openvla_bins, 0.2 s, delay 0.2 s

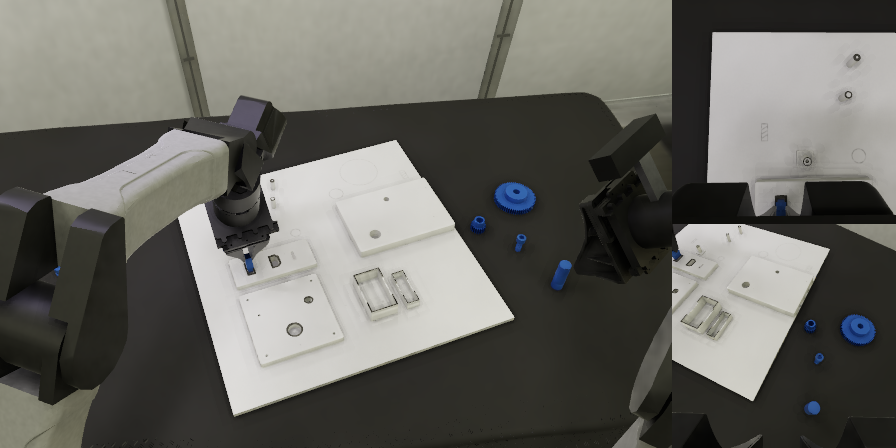R 303 44 741, -49 10 87, 72 -52 46, 32. L -122 43 857, -13 29 95, 94 -27 22, 7. Camera 711, -1 -66 -75

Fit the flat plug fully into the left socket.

128 128 128 128 128 128 107 128 128 128 128 128 128 0
